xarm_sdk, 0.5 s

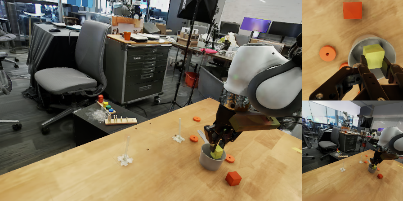R 575 65 80, 0 0 -100, 41 91 0, 29. Camera 383 568 464, 66 -60 -45, -62 -78 13
arm.set_servo_cartesian([575.1, 65.5, 80.3, 179.9, 0.0, 155.6])
arm.set_gripper_position(275)

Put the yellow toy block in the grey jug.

arm.set_servo_cartesian([573.7, 64.8, 36.8, 180.0, 0.2, 155.7])
arm.set_gripper_position(2)
